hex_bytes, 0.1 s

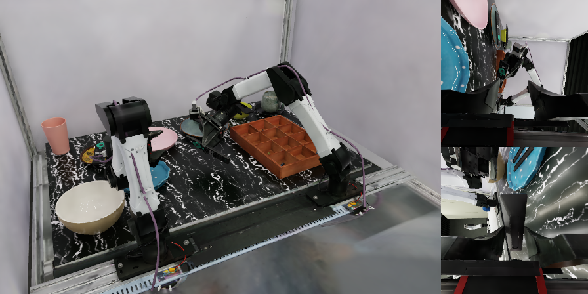R -56 615 1057, -67 37 -64, -4 85 53, 44. L -206 556 981, 35 2 94, -3 -100 3, 67. Camera 705, 0 51 86, 100 0 0

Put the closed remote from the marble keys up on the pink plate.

80B8057F881886987AAA27798028807FA80380A32D
